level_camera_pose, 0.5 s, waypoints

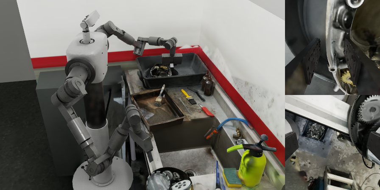R 19 1173 1127, 24 97 -4, 51 -16 -84, 94. L 237 1219 2148, -2 98 21, -100 0 -7, 31. Camera 1305, 0 56 83, 100 0 0
R505793532524597496551484416094 L559805787498598521400500493031

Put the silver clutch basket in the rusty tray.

L559797784498598521400500493030
